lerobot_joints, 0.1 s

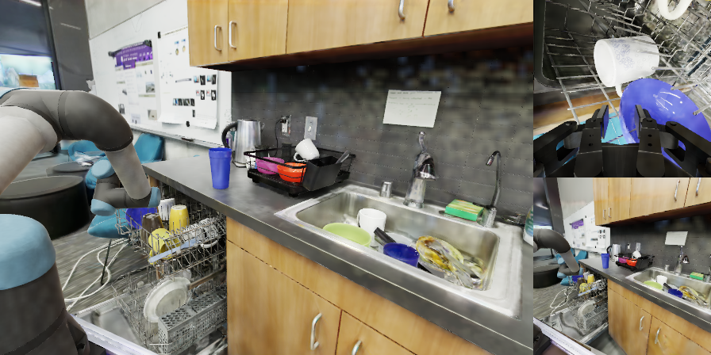R joints -150 -24 75 -187 -104 100, 718 507 575, 73 14 -67, -65 -19 -74, 30. Camera -139 -396 1021, 90 32 -28, 35 -94 4
{"j1.pos": -149.6, "j2.pos": -23.7, "j3.pos": 75.1, "j4.pos": -187.4, "j5.pos": -104.1, "j6.pos": 99.7, "grip.pos": 36}

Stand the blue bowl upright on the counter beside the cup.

{"j1.pos": -149.9, "j2.pos": -22.5, "j3.pos": 73.4, "j4.pos": -186.9, "j5.pos": -103.9, "j6.pos": 99.5, "grip.pos": 36}
